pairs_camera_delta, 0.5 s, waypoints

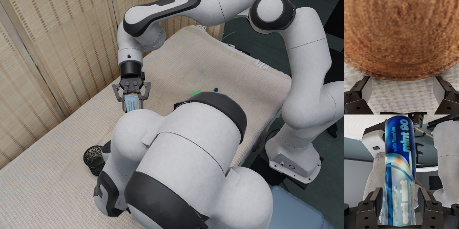R -134 -25 882, 9 96 -28, 100 -8 6, 40. L -96 329 949, 23 74 64, 73 -57 39, 70. Camera 986, 1 -56 -83

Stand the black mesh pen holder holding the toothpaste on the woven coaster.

R: position x=+0 y=+0 z=+0 grip=-40 | L: position x=-5 y=-9 z=+6 rotation rx=+0.6 ry=-0.3 rz=+0.6 grip=-1
